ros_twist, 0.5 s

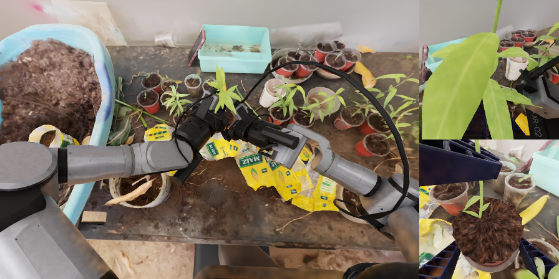R 499 78 80, 57 66 -49, 76 -65 0, 83. L 506 87 186, 80 -51 -32, -54 -84 0, 6. Camera 181 127 732, 33 1 -94, 2 -100 0

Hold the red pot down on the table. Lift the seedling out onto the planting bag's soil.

right_twist: {linear: {x: 0.000, y: 0.000, z: 0.000}, angular: {x: 0.00, y: 0.00, z: 0.00}}
right_gripper: {position: 0.042}
left_twist: {linear: {x: -0.044, y: 0.050, z: 0.166}, angular: {x: 0.00, y: 0.00, z: 0.00}}
left_gripper: {position: 0.000}
